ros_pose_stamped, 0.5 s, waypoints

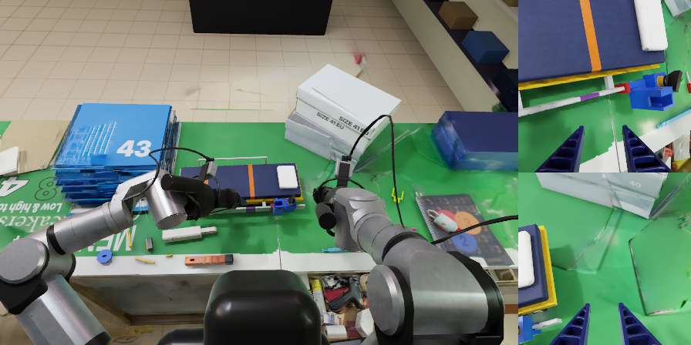R 464 -269 174, 72 -16 -68, -21 -98 0, 28. L 442 8 152, 40 -58 -71, -13 -80 59, 36. Camera -5 -1 922, 59 -6 -81, -4 -100 4
right_pose: {position: {x: 0.4637, y: -0.2686, z: 0.1739}, orientation: {x: 0.911, y: -0.098, z: 0.398, w: 0.043}}
right_gripper: {position: 0.0277}
left_pose: {position: {x: 0.4415, y: 0.0083, z: 0.1521}, orientation: {x: 0.924, y: 0.005, z: 0.214, w: 0.316}}
left_gripper: {position: 0.0364}

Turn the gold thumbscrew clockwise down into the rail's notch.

right_pose: {position: {x: 0.4694, y: -0.2031, z: 0.1687}, orientation: {x: 0.957, y: -0.232, z: 0.174, w: 0.009}}
right_gripper: {position: 0.0189}
left_gripper: {position: 0.0352}
